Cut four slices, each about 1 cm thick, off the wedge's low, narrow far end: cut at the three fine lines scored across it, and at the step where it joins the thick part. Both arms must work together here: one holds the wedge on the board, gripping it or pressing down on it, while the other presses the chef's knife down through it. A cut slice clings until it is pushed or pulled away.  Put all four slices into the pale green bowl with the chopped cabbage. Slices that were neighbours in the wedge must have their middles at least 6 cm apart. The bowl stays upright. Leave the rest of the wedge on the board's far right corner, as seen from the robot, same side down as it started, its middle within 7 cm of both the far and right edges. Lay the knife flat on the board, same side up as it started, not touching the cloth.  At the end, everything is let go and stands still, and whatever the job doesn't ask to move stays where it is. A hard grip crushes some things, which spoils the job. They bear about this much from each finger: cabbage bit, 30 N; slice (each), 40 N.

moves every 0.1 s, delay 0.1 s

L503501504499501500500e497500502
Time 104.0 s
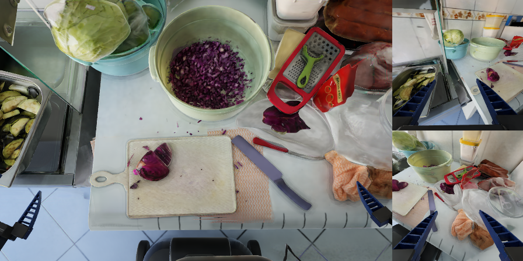C576 R603668270468558575591497542102e604634156 L398672265537527589593497463102e416681165

L512503513497505500500e489499507
L525505525494510500500e478497514
L537507534491513501500e469495522
L547510537488515504500e463491529
L553513534486517507500e459486534
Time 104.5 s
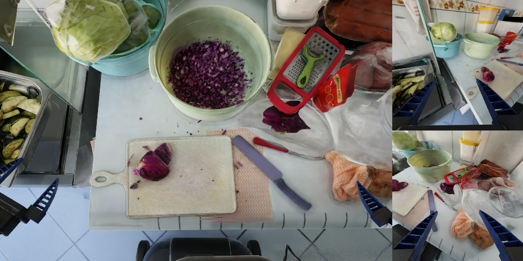C576 R603668270468558575591497542102e604634156 L410675275548537579587493451102e407679172

L555516529485517510500e459481538
L552520522486514513500e461476539
L545522514487512515500e465472538
L536523506487510516500e469469537
L525522502489507517500e474467534
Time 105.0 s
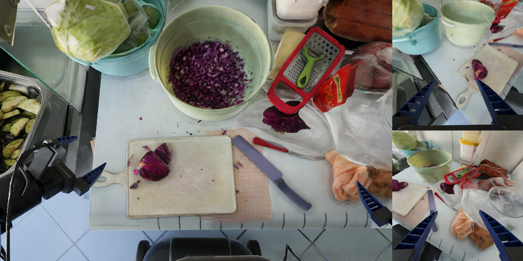C576 R603668270468558575591497542102e604634156 L434686286553566554575494434102e389668191

L516520499492505516500e480468528
L509517497494503514500e486472522
L504512497496502511500e491478516
L501507498498502506500e495487509
L500503500e498495503
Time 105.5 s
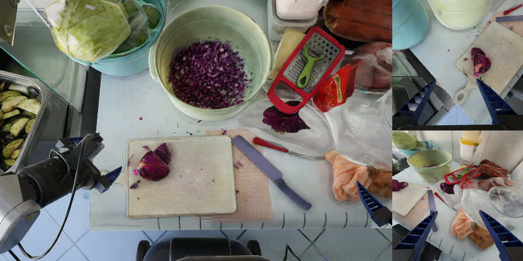C576 R603668270468558575591497542102e604634156 L440694285537583542571504430102e381654203

hold
hold
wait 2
L502500501e500500502
L508500501499500499500e500501506
L517501501498501498500e501502513
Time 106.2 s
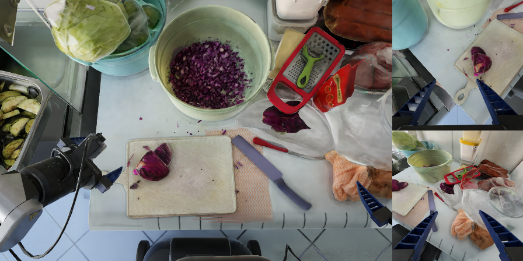C576 R603668270468558575591497542102e604634156 L441695286537583542571504429102e380653205

L525502501497502497500e502503520
L531502501496502497500e503502526
L535502500495502497500e504501531
L537503498495503498500e506499535
L536504497495503500500e507496537
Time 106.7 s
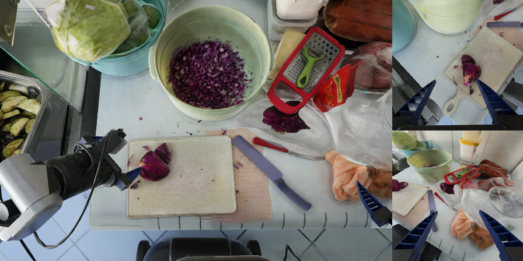C576 R603668270468558575591497542102e604634156 L455696286542584535569495428102e382654217

L534504495494503502500e509492539
L530504494495503504500e510489539
L525504495496502505500e511486536
L519505494496501506500e511483532
L513505495497501507500e511482529
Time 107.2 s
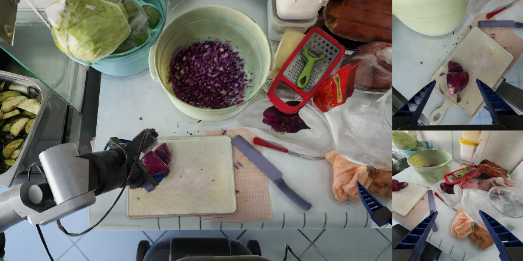C576 R603668270468558575591497542102e604634156 L469698282538589525568492427102e387649235

L507505497498500508500e511481525
L503504498499499507500e510482521
L501503499500499506500e508485516
L499502500500499505500e507488512
L498501500500499504500e504493507
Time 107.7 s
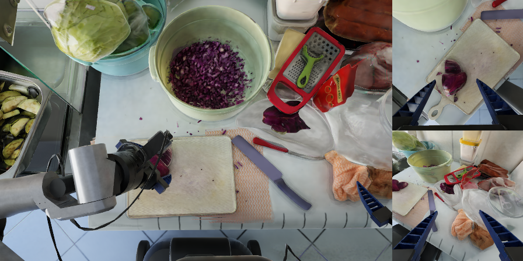C576 R603668270468558575591497542102e604634156 L472701281527593524570498428102e392640245

Le502497503
hold
hold
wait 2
R498503500e500501500
R494513501500498500500e501502502
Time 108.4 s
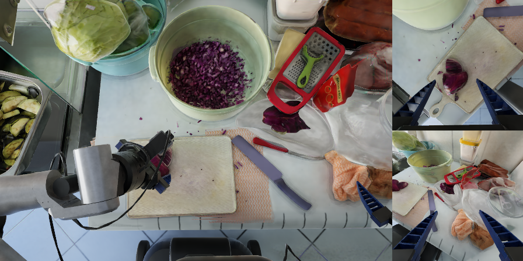C576 R603668270468558575591497542102e604634156 L471701281524594524570500429102e393639247

R487525502499495501500e503505504
R479536502498493501500e505507506
R471543502499491501500e505509507
R463548498499489502500e505510507
R457549494498488502500e504510507
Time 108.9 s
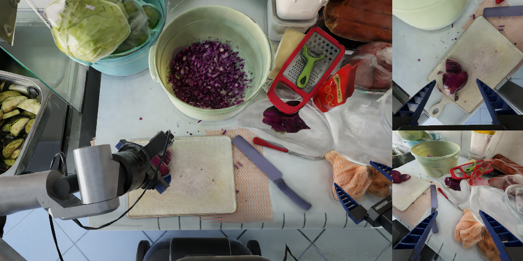C576 R594684271460559570586497551102e605637158 L471701281524594524570500429102e393639247

R454547491498488502500e504510507
R453542489499489502500e503509506
R455536487500490502500e502508505
R459529486500491502500e502507504
R469521488500493502500e501505504
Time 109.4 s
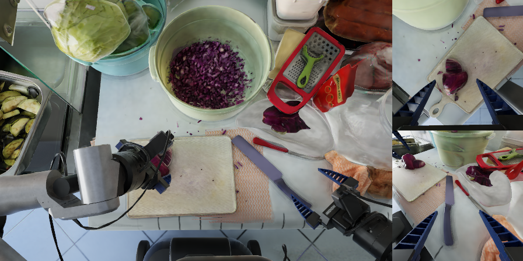C576 R573706266446559561575499567102e607642161 L471701281524594524570500429102e393639247

R480511492500495502500e501503503
R492504497e501501501
hold
hold
hold
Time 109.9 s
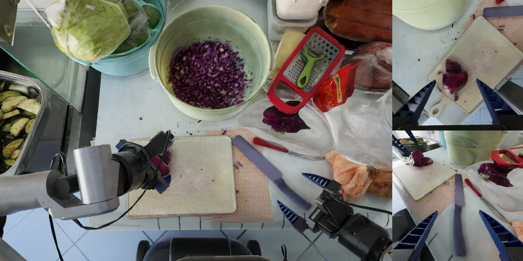C576 R566710264442557558571501571102e607643161 L471701281524594524570500429102e393639247

hold
R500500500500500500483 L501505500
R500500500500500500483 L501511501
R499502500500500500490 L501514500500501499500
R499505500 L500513500e498491499
R500506500500500499481 L499513499e499489501
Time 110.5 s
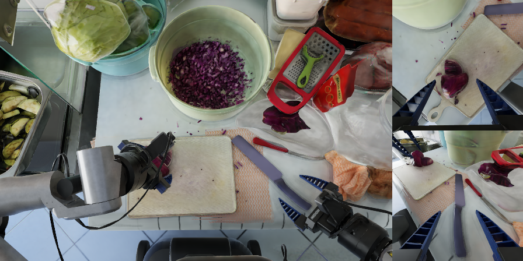C576 R566710264442557558571501571086e607643162 L472705281525594524570500428102e393640247

R500506501500501499482 L497513501
R500505501500501500473 L498513501
R499505500500500501481 L500512500
R500504500500500500490 L500508499e501497502
R500505500500501500494 L500507499e501495502
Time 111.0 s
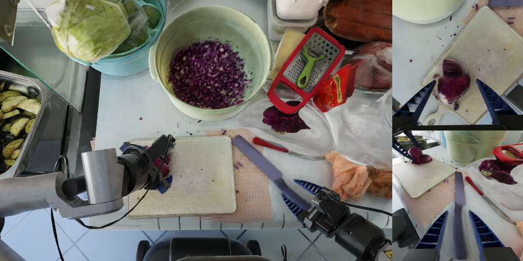C576 R565713264442558558571500571051e607644162 L472711281525594524570500428102e393640247

R500506501500501500495 L498507501
R500506501 L499508501
R500504501 L500506501
R500504500 L500505500
R501505500 L500506500
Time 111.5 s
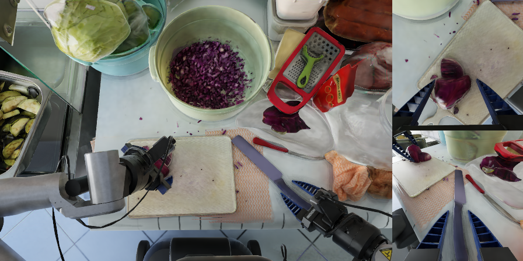C576 R565716264442558558571500570046e607646163 L472714281525594524570500428102e393639247

R501506500 L500506500
R500505501 L500505500e501497502
R500504501 L500505500e501496503
R501504501 L498504501
R501503500 L499503501
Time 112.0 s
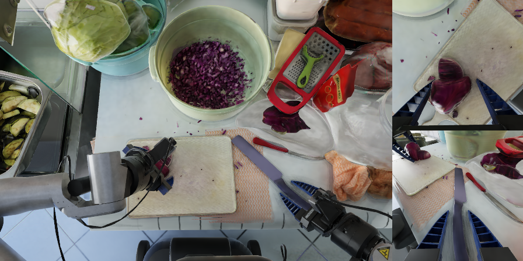C576 R565718264442558558571500570046e607647163 L472717281525594524569500428102e393639247

R500501500501500500460 L499501501500500500460
R500501500500500500460 L499501501499500500460
R500500500500500501470 L500500500499500500471
R500500500500500500473 L500500500500500500477
R500500500500500500473 L500500500500500500477
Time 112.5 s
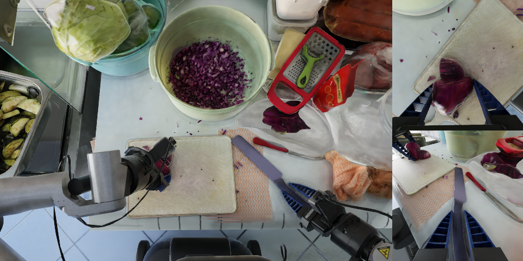C576 R565719264442557558571500570028e607648163 L472717281525594524569500428084e393639247

R500500500500500500473 L500500500500500500477
R500499499 L500499500
R500497500 L500497500
R500492500 L500492500
R500488500 L499488501
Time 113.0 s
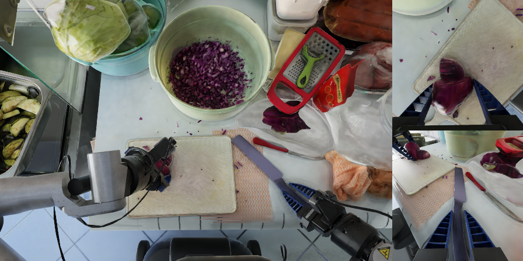C576 R566718264442557558571500570028e607648163 L472716281525594523569499428084e393639248

R500492500 L499491502
R499497500 L499496502
hold
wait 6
R499495499 L502501495500504500490
R498490498 L503501490500509500490
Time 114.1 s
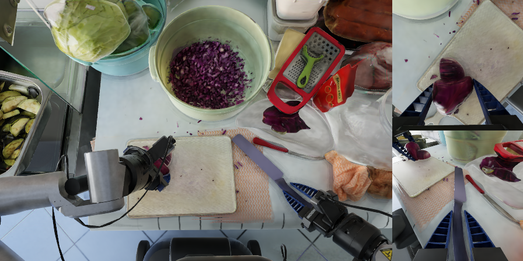C576 R565715264442557558571500570028e607646162 L472714281525594523569500427084e393637247

R498487497 L504502487500510500490
R498488497 L503502487500509500490
R498493498 L503502492499506500490
R498493498 L502502493499505500490
R498491498 L503501492500507500490
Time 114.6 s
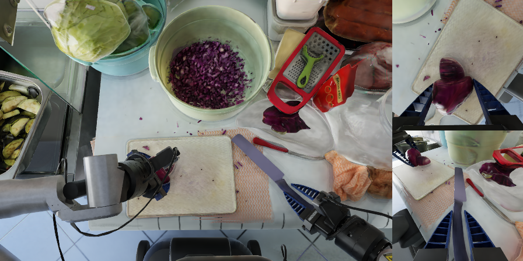C576 R564710263442557558571500570028e607642161 L473714276528594519557500418084e392637246

R498492497 L503501491500507500490
R497494497499500501490 L502502492500505500490
R496494497497501503490 L502503492500504499490
R496494498497501504490 L502503493499504499490
R497496498 L501503495499503500490
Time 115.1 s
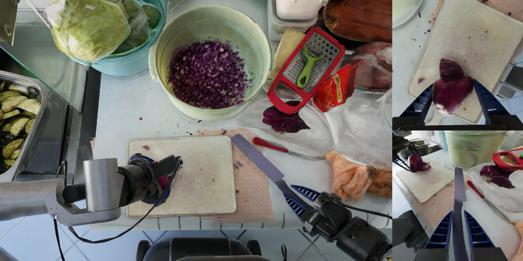C576 R563707262441557557572504570028e607640160 L474715272530594517548500412084e391637246

R497498498498500503490 L501504497
R496497498497500504490 L502504497
R497498500497501503490 L502504496
R497498500498501503490 L502504496
R496498499498500503490 L502504496
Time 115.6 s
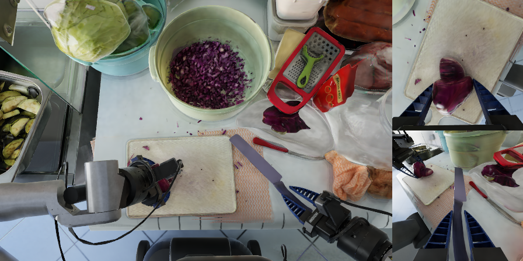C576 R561705261439556555572511569028e607639160 L474716271530594516546500411084e391637245

R496498499498500503490 L502504496
R498499500498501502490 L501503497
R498499500498501502490 L501502498
R497498499498500503490 L501502498
R496498498498500503490 L501502498
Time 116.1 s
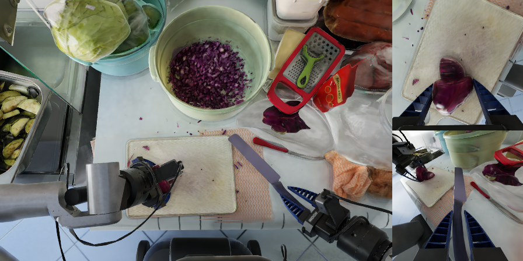C576 R560704261437555554572516567028e608639161 L474717270530594516546500411084e391638245

R498499499498501503490 L501502498
R497498499498501503490 L501501498
R497498499497501503490 L501501498
R497498499497500503490 L500501498
R498499499
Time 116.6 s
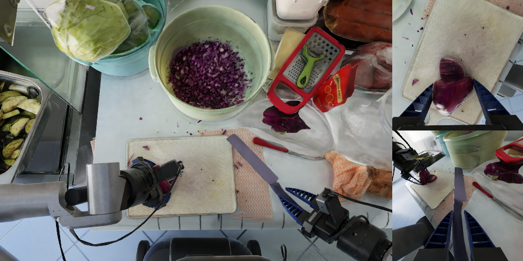C576 R558703260434554553572523566028e608639162 L475717270530594516546500411084e392638245

hold
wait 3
R497500500499501503490e500502500
R488501497496502508490e499505501
R477502492493503514490e499510502
R466502489489504521490e498513502
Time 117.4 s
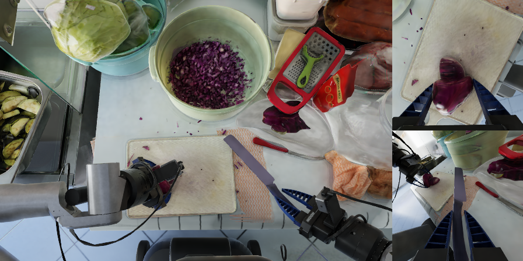C576 R554703259430550551570533563028e609640162 L475717270531594516546500411084e391638245

R459502486485505526490e498517504
R454500484482506529490e498519505
R452498482479506530490e497520505
R451496480477505531490e496521506
R453494480477504530490e496521507
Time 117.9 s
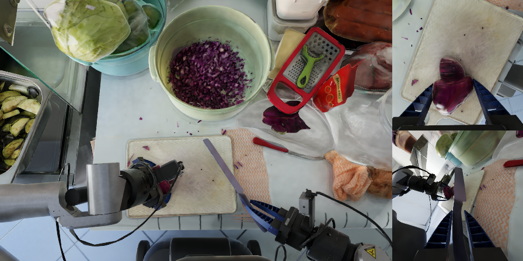C576 R532703252416526548547579540028e608648165 L475717270531594516546500411084e391638245

R456495479476503529490e496520507
R461495480477502526490e496518507
R467496480479501522490e496515506
R472496482481500517490e497512505
R479497486486499512490e498509504
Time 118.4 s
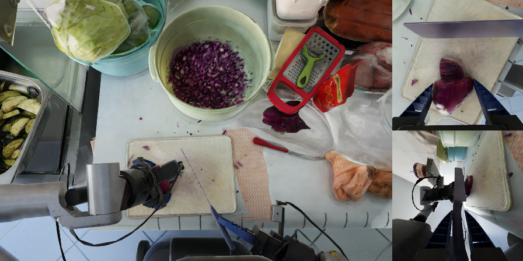C576 R512700242412503547504600502028e606657168 L475717270531594516546500411084e391638245

R488498492492500508490e498506503
R495499497497500503490e499503501
R498500499
hold
hold
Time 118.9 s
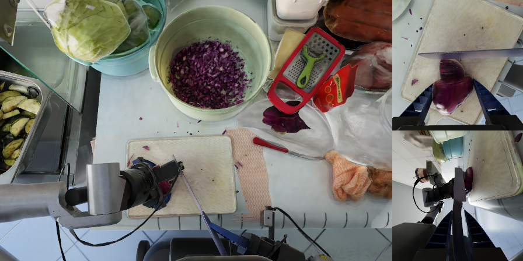C576 R508700239411499546495600492028e606658169 L475717270531594516546500411084e391638245

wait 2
R497501500503500496490
R495504498506500491490
R494505496506500490490
R494505496506500490490
R496505497503500494490
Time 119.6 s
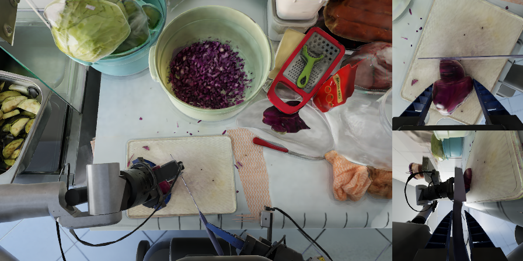C576 R506702239412507547508600500028e606658168 L475717270531594516546500411084e391638245

R499504498
R500507498
R500510499
R499512499
R499513499
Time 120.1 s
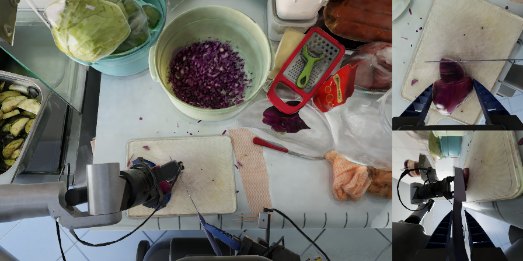C576 R505705239412509547511599501028e605658168 L475717270531594516546500411084e391638245

R500515500
R501516500
R501510500
R500504499
R500501499504500493490
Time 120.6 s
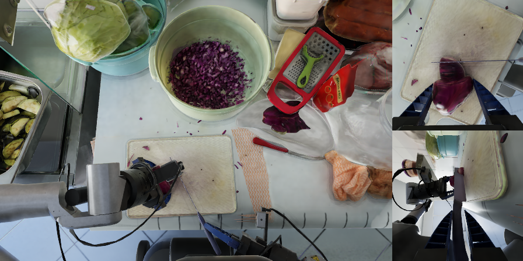C576 R505710239412509547511599501028e604661168 L475717270531594516546500411084e391638245

R500501499508500486490
R501498499509500483490
R501498499508500483490
R503497499504499491490
R506498500
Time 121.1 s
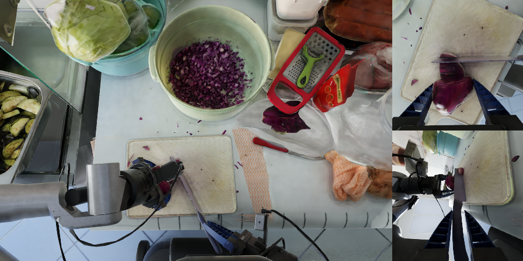C576 R506710239416524549535593513028e607655168 L475717270531594516546500411084e391638245

R509500504
R510502504
R507502502
R501498498499500501490
R497492496498500503490
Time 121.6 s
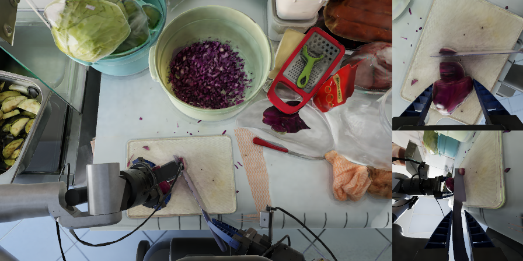C576 R509709241416524548535593514028e609653169 L475717270531594516546500411084e391638245

R495489496497500504490
R495489496497500505490
R495489496495500508490
R496488497493500511490
R497489498493500512490
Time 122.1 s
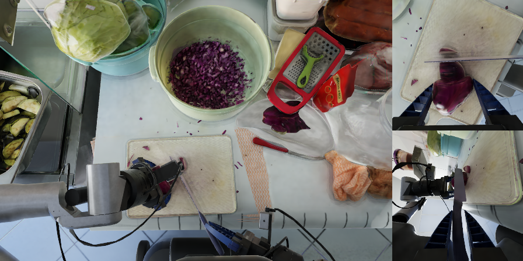C576 R506704239413518547524597508028e608653168 L475717270531594516546500411084e391638245

R498490498493501512490
R499495499496501507490
hold
hold
hold
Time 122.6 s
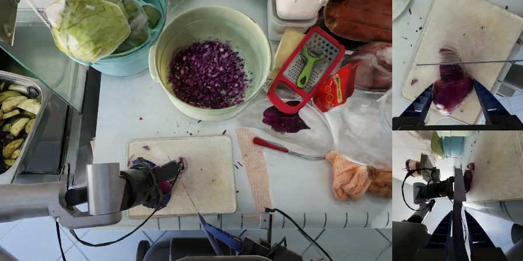C576 R505700239412509547511599501028e607655168 L475717270531594516546500411084e391638245

hold
R496501500
R492501500
R490501501500501500490
R490499501
R494500500
R498502500
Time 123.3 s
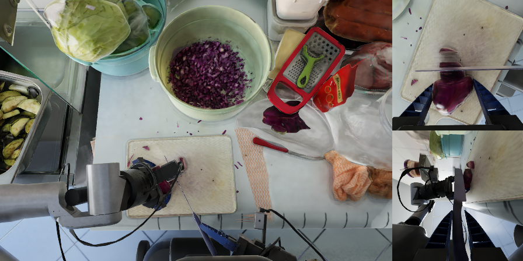C576 R502701239413510547511599500028e606658168 L475717270531594516546500411084e391638245

R500506500
R500507500
R499509500
R499511500
R500512500
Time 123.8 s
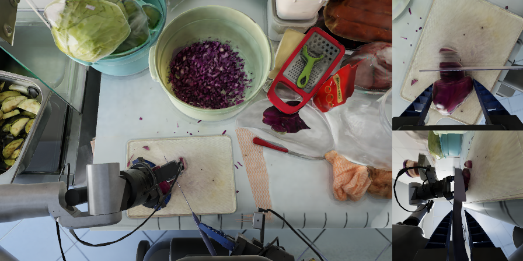C576 R502704239412509547511599501028e604660168 L475717270531594516546500411084e391638245

R500514500
R500514500
R500513500
R500508500
R500503500
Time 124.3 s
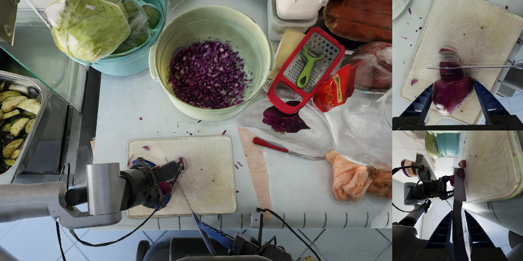C576 R502710239412509547511599501028e602663168 L475717270531594516546500411084e391638245

R500501500504501494490
R500500500507501488490
R501498499508500486490
R501498499508500485490
R502498500505500490490
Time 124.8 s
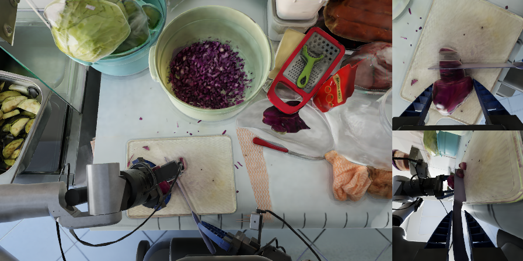C576 R502711240415520550528595510028e604660167 L475717270531594516546500411084e391638245

R504497500502499495490
R506499502
R508499504
R504495502500500502490
R499492499499500503490
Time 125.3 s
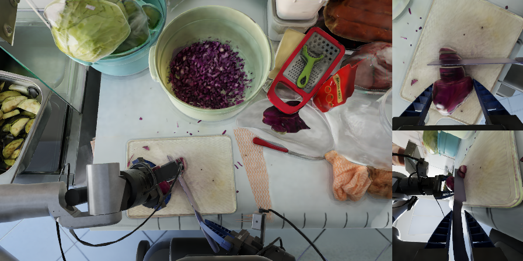C576 R504709240417524550534593513028e607657168 L475717270531594516546500411084e391638245

R497490498498501504490
R496488498497500504490
R497487498495500508490
R497487498494500511490
R499489499493501512490
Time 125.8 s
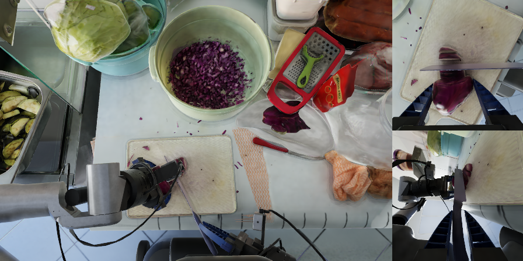C576 R502704239414517549524597508028e607656168 L475717270531594516546500411084e391638245

R499490499493500512490
R500495500496500507490
hold
hold
hold
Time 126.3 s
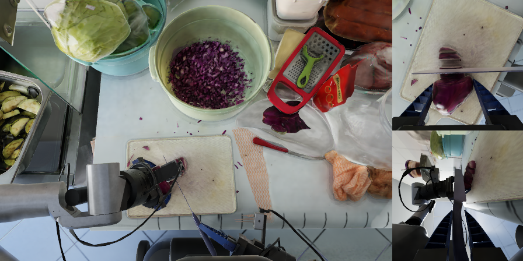C576 R502700239413509548511599501028e605658167 L475717270531594516546500411084e391638245

R496500501
R492501501
R490501500
R490500500500501501490
R494502500
R498504500
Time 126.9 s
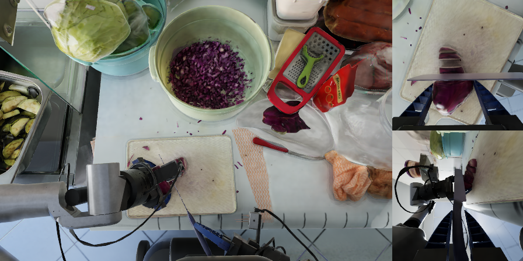C576 R498701240413508549510599501028e603660167 L475717270531594516546500411084e391638245

R500506500
R500507500
R500509499
R499511499
R500512500
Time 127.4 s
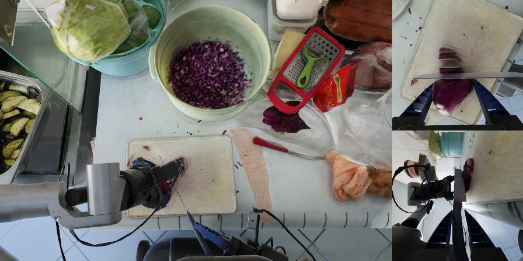C576 R498704240413508549510600501028e602663167 L475717270531594516546500411084e391638245

R500513500
R500513500
R500514500
R500509500
R500503500
